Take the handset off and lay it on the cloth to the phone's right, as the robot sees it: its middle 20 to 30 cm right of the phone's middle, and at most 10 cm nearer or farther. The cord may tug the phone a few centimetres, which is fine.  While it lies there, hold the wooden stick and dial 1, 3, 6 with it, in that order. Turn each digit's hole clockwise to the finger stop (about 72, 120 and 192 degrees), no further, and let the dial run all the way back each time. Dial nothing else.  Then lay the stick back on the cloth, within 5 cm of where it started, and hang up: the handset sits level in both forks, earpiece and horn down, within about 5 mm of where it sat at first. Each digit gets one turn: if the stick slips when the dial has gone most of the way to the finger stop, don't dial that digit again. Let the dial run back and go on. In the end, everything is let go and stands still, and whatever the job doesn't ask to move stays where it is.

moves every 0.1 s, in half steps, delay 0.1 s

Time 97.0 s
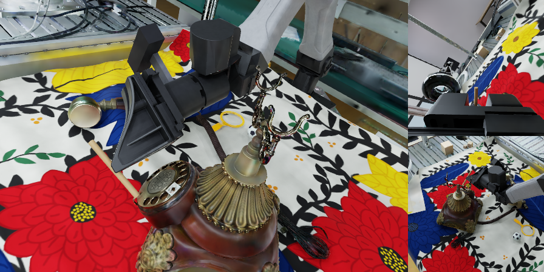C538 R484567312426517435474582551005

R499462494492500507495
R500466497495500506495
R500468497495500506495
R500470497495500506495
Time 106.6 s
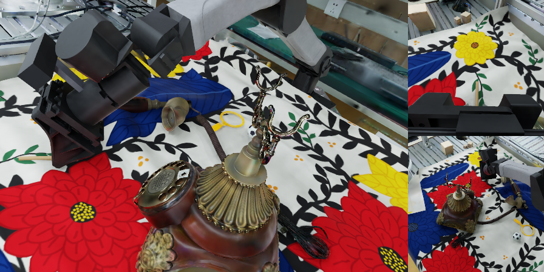C538 R458591336432570480473501596031

R469356482485500517517
R451360462476498529517
R459368475469494525509
R471362496464492518500
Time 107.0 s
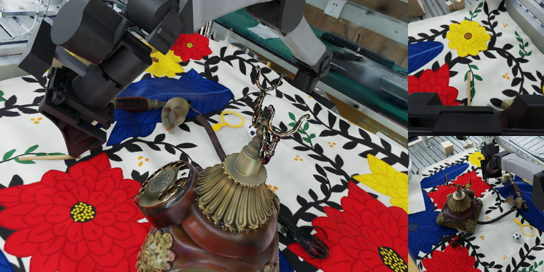C538 R462588342440579487474496596049

R464356488462492522500
R442344465459494532500
R425344433456492542500
R431356422460490545500
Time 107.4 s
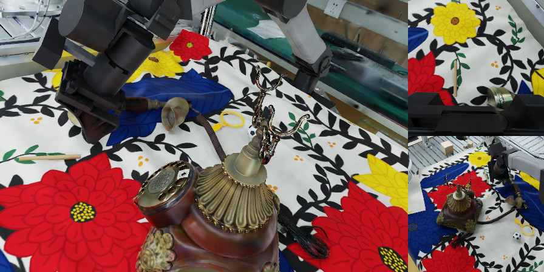C538 R466588352448585490476497597048

R432360420461490543500
R432360423462492544500
R430364426462492544500
R432378433466494542500
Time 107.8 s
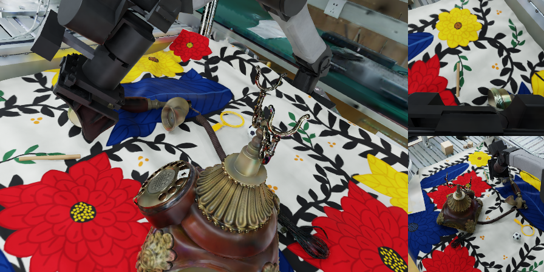C538 R465584350447584485474501597048

R444402451471496533500
R470438490475494517500
R496472529480492497500
R514494555482490484500
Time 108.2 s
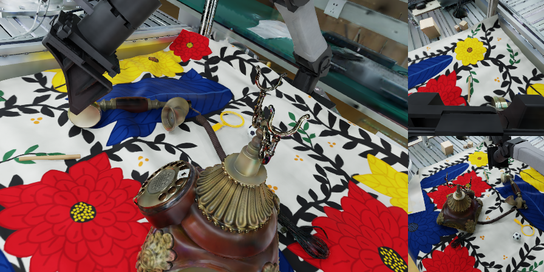C538 R463568345440576474470509595048

R513504577483492480500
R518512587485492474500
R530516584487488471500
R539518576488486469500
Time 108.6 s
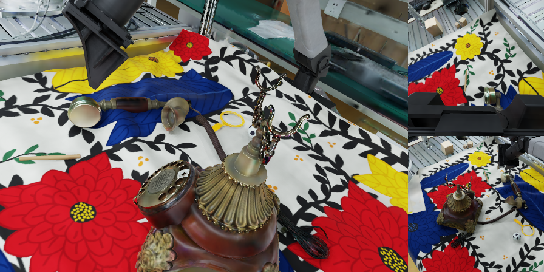C538 R466563357449579465468521592048

R547518574486484468500
R549518575488484466500
R550520581488486466500
R548520583488486466500
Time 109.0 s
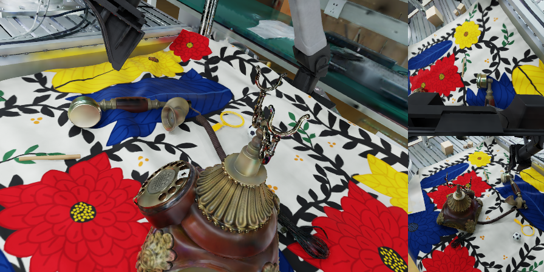C538 R472561369464583456466532588048

R546522576489486467500
R537542557490488473500
R526556539493490480500
R515560521494492488500
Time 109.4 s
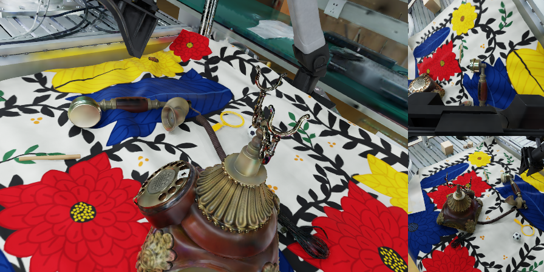C538 R478561380479584450467542585048

R506568512497496490500
R497568508
R487564508
R481564506
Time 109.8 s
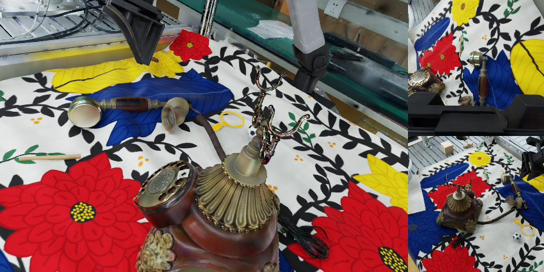C538 R482565381486585448466545583048

R474562505
R468562504500502507500
R468566504500502507500
R469568502500502507500
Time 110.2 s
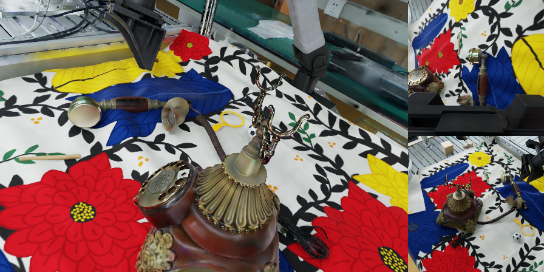C538 R483568381487585448467545583048

R470564503500502507500
R472560504501502506500
R470554503501502506500
R470552503499504504500
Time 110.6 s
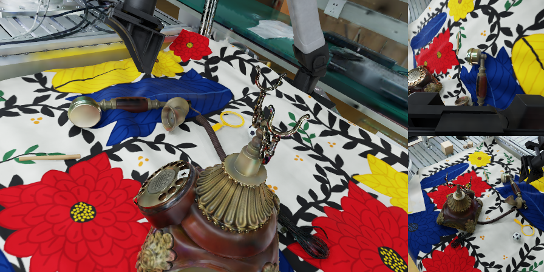C538 R483570381487585448466545583048

R472552504
R472552504
R475548504
R478542503
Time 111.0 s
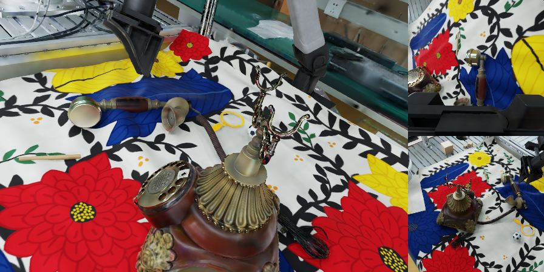C538 R482572381486584448466545582048

R480528503
R484510501
R488498499
R494494498
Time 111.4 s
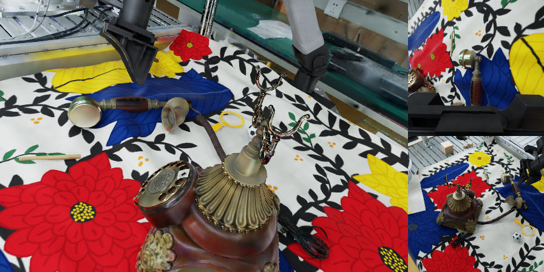C538 R480577381486584448466545583048

R500496500
R502496501
R502496501
R502496501
R502496501
R502496501
R502496501
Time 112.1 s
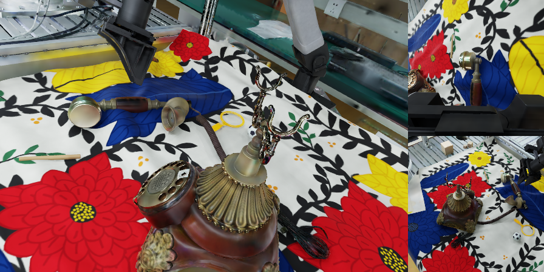C538 R479576381484584448466545583048

R502496501
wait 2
R498512493
R495528484502500501500
R495528484
R490540480
R491550478
R492556477504498501500
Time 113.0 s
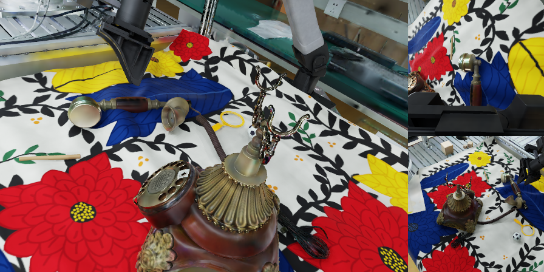C538 R478577381483584448467545583048

R495546479
R497540480
R496536482
R496540482
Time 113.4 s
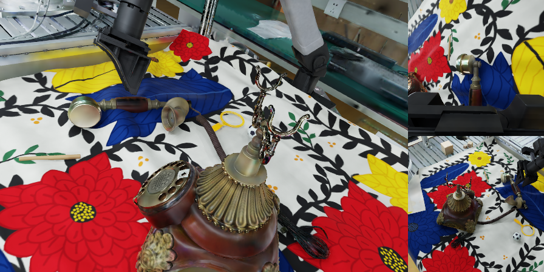C538 R477581379483584448467545583048

R497544483
R499546482504500501500
R499542482
R499536484
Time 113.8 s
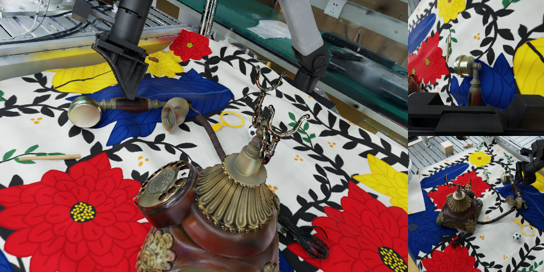C538 R477584377483584448467545583048

R499530487
R502528491
R503528492
R503528492
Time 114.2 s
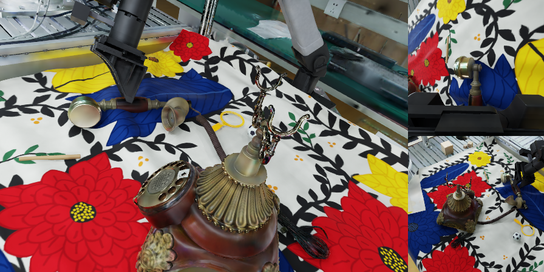C538 R476584376482584449467544583048

R503526492
R503522492
R504516495
R501506498
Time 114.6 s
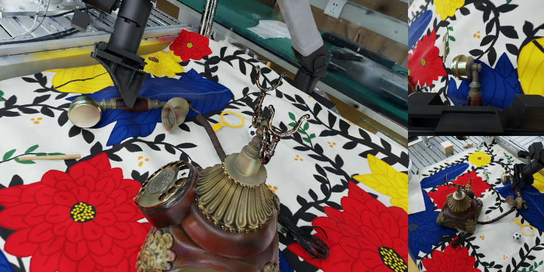C538 R477587376483585449467543584048

hold
R497496500
R499496502
hold
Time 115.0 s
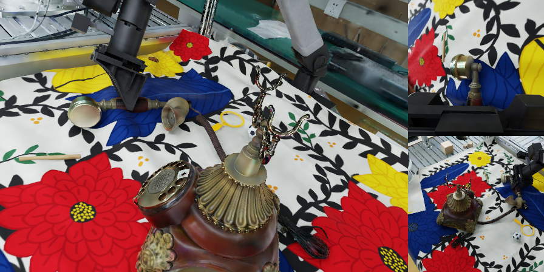C538 R477588375483585450467543584048

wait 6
R500496500500500500460
R500498500500500500460
R500498500500500500465
R499498502502498501469
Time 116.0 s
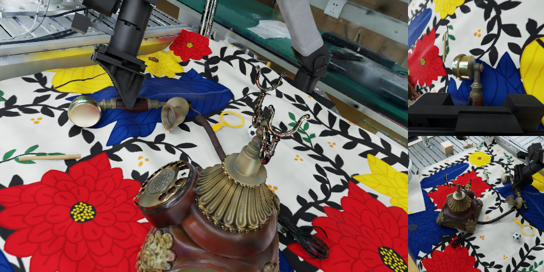C538 R477588375483584449467544584032

R499498502502500501469
R499498502502500501469
R499476502500500507490
R503452500499500514490
R504418501499500532490
R504384501500500544490
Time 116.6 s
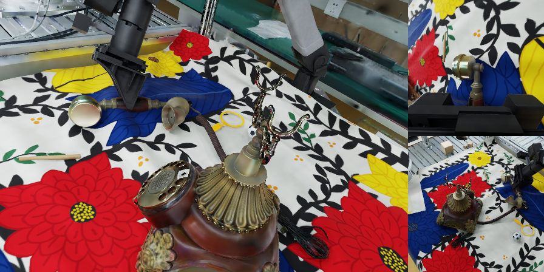C538 R478588376481585450467542584031

R498354493499500559490
R479330485495498571490
R467360484493498560490
R481372479496500559490
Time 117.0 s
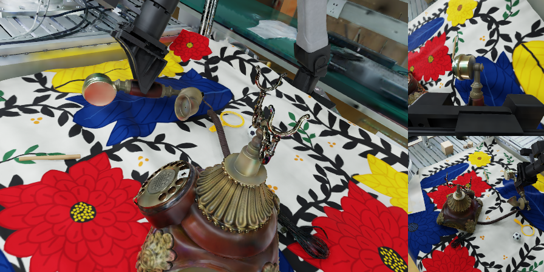C538 R483575376466582453461533586031

R503388472499500559490
R530386470502502561490
R536366457503502567490
R525348449497502575490
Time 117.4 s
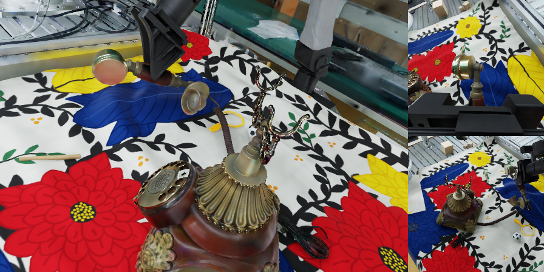C538 R488565375450576458455519587031

R522346447496504576490
R524352451494504575490
R528358448494506572490
R532358449492506571490
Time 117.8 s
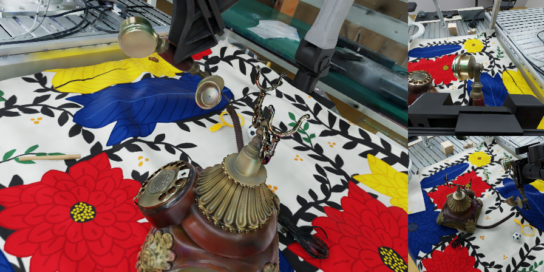C538 R497551369430561462451497587031

R534354450490506572490
R535356446488506571490
R537358443488506571490
R537372433490506565490
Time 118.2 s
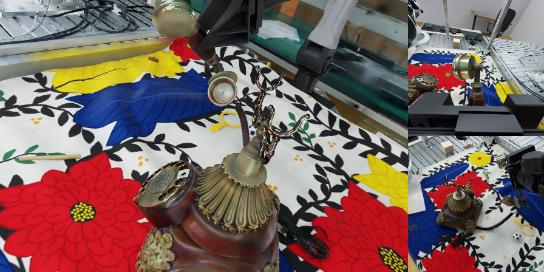C538 R506539362416542465452476585031

R540386425493504560490
R531402438487504548490
R528420434490504545490
R531436431496506542490
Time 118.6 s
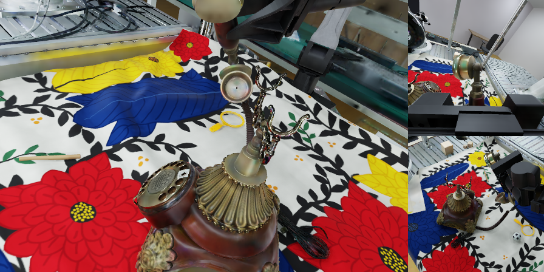C538 R514529353409524466459457581031

R530446432496504536490
R537444426496502536490
R536434427491500536490
R537432426487498535490
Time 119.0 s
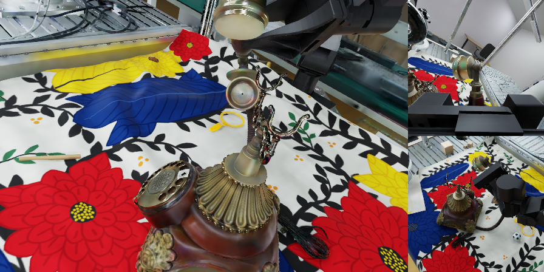C538 R520528345406514470468440573031

R528430438478496526490
R524428443473496523490
R522428447470496520490
R522432447473494520490
